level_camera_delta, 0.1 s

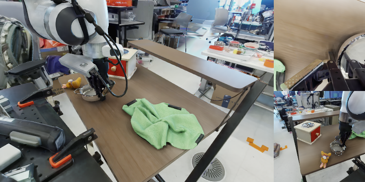R -126 339 493, 0 100 0, -81 0 59, 19. Camera 355, 2 53 85, 100 -4 0

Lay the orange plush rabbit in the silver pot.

R499477501500501500516
